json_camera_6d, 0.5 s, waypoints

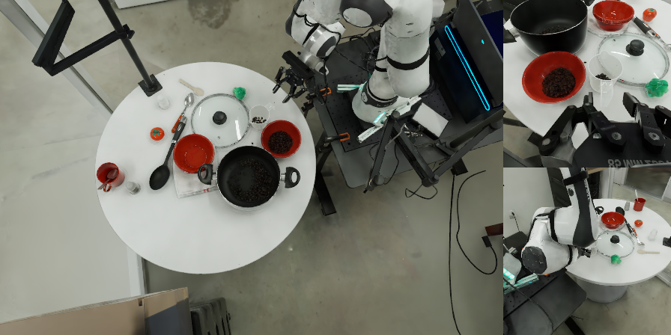R 111 -282 1437, -56 66 49, -67 -72 20, 53. Camera 1430, 0 -27 -96
{"arm": {"position": [0.111, -0.282, 1.437], "rotation": [-0.484, 0.217, -0.847, -0.670, -0.715, 0.200], "gripper": 0.053}}

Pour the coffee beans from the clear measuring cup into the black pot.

{"arm": {"position": [0.106, -0.284, 1.437], "rotation": [-0.486, 0.197, -0.851, -0.659, -0.723, 0.209], "gripper": 0.053}}
